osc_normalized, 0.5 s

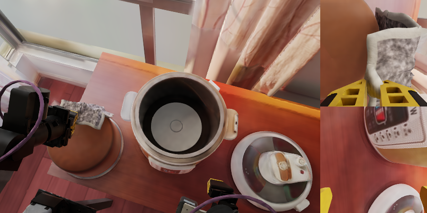R 170 -125 179, 46 34 -82, 87 -3 48, 92. L 257 284 222, 48 -2 -87, 87 2 48, 9. Camera 155 -6 833, 33 11 -94, 31 -95 0

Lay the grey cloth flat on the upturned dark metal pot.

[0.113, -0.354, 0.212, 0.094, 0.152, -0.420, -0.99, -0.297, -0.014, -0.156, 0.005, -0.004, -0.004, 1.00]
